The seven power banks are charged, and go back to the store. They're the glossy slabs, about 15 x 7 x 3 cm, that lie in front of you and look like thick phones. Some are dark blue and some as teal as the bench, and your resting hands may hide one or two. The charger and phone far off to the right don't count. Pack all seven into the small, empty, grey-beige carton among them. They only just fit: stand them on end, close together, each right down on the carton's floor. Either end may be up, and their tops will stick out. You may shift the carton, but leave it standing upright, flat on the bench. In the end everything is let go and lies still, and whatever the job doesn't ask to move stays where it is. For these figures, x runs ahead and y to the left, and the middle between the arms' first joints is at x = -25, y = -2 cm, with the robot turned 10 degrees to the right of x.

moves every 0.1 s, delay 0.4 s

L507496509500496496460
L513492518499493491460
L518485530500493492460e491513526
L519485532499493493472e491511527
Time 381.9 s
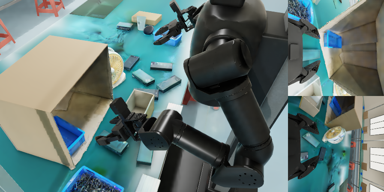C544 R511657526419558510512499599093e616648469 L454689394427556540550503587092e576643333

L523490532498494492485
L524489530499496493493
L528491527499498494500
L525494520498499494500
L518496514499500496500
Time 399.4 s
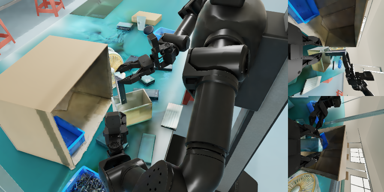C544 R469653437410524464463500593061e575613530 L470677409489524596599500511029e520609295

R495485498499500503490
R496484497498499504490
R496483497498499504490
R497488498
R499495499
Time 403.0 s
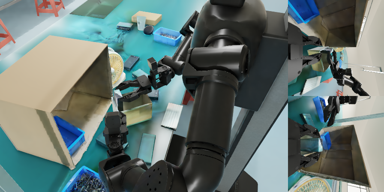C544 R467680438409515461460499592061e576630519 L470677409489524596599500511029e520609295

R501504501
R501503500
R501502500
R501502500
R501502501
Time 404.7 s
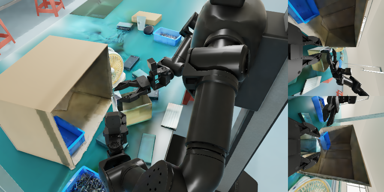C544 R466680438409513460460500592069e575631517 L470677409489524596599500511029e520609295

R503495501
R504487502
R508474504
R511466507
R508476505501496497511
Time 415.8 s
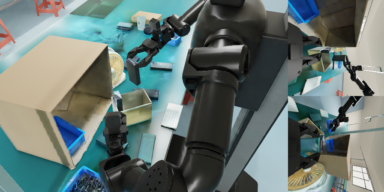C544 R483658469429528435432500574066e596596538 L470677409489524596599500511029e520609295

R497483476498506503490
R498489479499504502490
R496495482500505500490
R497493478499503501490
R497493483499503501490
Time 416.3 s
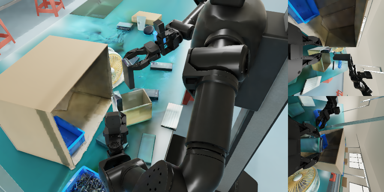C544 R478646452414522453452500588066e594602537 L470677409489524596599500511029e520609295

R498495486499503501490
R499494488
R499495490499501501490
R499496493e498509495
R499496492500501501490e498509495
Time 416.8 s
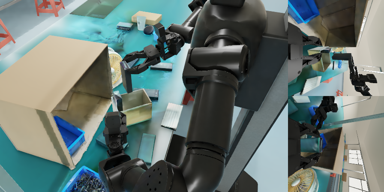C544 R476645444411522460459500591066e588608535 L470677409489524596599500511029e520609295

R498494493
R498492493499502501490
R499493495
R500494496
R499495498
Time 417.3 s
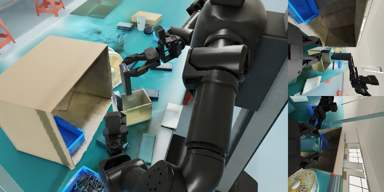C544 R476645441410522463462500592066e586612533 L470677409489524596599500511029e520609295

R499496499
R499496499
R499496500
R500497499
R500498499
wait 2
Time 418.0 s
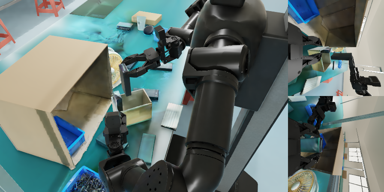C544 R475644439409522464463500593066e584613532 L470677409489524596599500511029e520609295

hold
R500503500499500502490
R499506499498500504490
R501520499
R501528500
R501530500
R501529500
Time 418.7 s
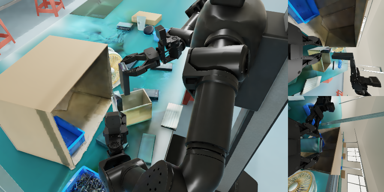C544 R475643439408518464463500593066e584614531 L470677409489524596599500511029e520609295

R501529500
R501529500
R501533501
R501538502500500500490e507518487
R501533502e507516488
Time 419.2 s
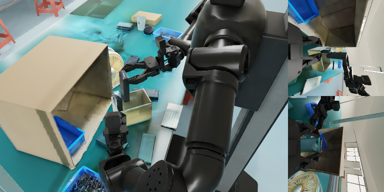C544 R475654439408516464463500593066e585619528 L470677409489524596599500511029e520609295

R500532503
R498528503500500501490
R499529503
R501521502
R501517500
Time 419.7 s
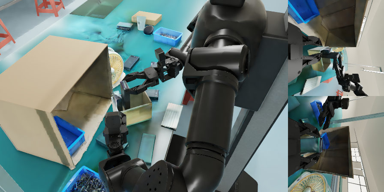C544 R475669439408516464463500593066e586626523 L470677409489524596599500511029e520609295

R500515500
R500516501
R500513501500499500490e504508493
R501509500e504506494
R500507502
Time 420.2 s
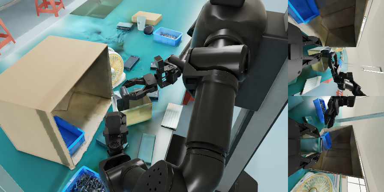C544 R474679440408515464464500593066e586631519 L470677409489524596599500511029e520609295

R499506501
R498506501
R499505501
R499505501
R499505500
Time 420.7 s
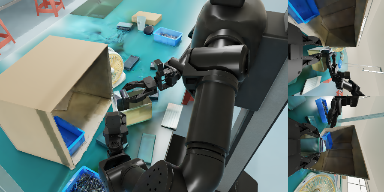C544 R474683440408515463463500593066e586633517 L470677409489524596599500511029e520609295

R500505500
R500504501
R500503501
hold
hold
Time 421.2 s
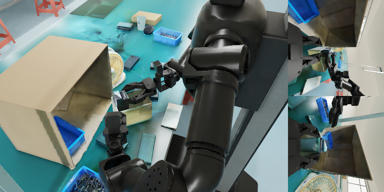C544 R473685440408515463463500593066e586634516 L470677409489524596599500511029e520609295

hold
R500501500500500500514
R500501500500500500511
R501502500500500500509
R502504501
R502503500
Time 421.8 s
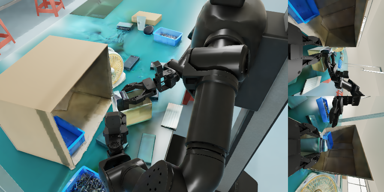C544 R473686440408514463463500593067e586634515 L470677409489524596599500511029e520609295

hold
hold
R502494501
R504487502
R508474505
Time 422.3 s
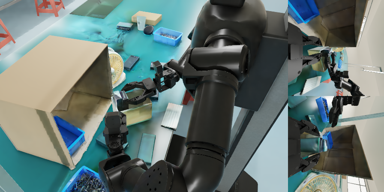C544 R473686441408514463463500593076e586634515 L470677409489524596599500511029e520609295

R511466506
R508473513501505497507
R505485520502509494507
R504491526502512493506e514489509
R504494532503515492500e514491507
R505497534502514491500
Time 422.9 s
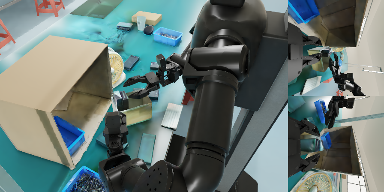C544 R477677443408516465464500593077e589629521 L470677409489524596599500511029e520609295

R505497535501513492500
R503498529501510495500
R504499527500508495500
R505501534500510493500
R504500538501511493500
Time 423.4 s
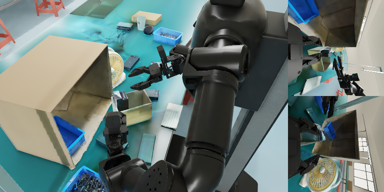C544 R480675458406532488487500599083e595622526 L470677409489524596599500511029e520609295

R504499537500510494500
R504500537500510494500e510489505
R504501538500510494500e510490504
R502500523499506497500
R503501525500506496500
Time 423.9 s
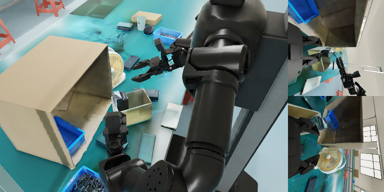C544 R483676475410543504505500600083e598617529 L470677409489524596599500511029e520609295

R505503532499509494500
R503501539500511494500
R501499523500506497500
R501500524499506497500
R504505532498510494500
